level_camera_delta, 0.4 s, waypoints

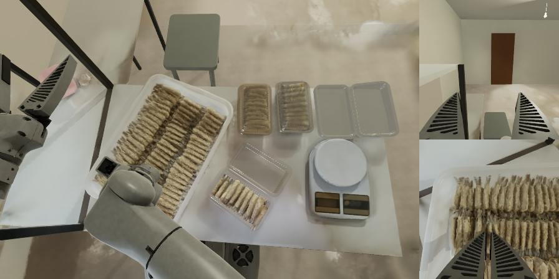R -261 697 94, -29 94 19, 52 -1 86, 8. L -335 329 256, 8 11 99, 100 0 -8, 119. Base. Camera 755, -8 95 30, 100 8 0

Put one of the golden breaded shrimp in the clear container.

R504418499500510503499 L500500500500500500501 B500500500
